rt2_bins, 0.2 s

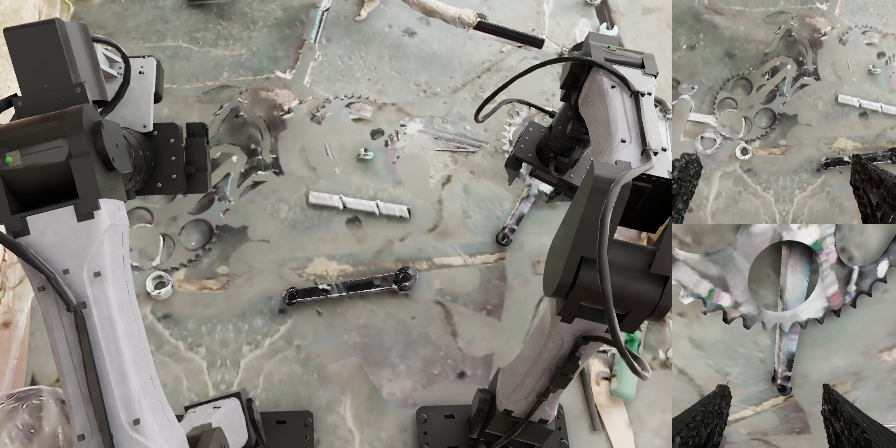R 333 -258 77, -9 9 -99, -53 -85 -3, 59. L 277 218 311, 46 0 -89, 0 -100 0, 94. Camera -12 27 865, 35 0 -94, -3 -100 -2

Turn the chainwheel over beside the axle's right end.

0 128 128 128 128 129 128 97 128 128 128 128 128 128 0
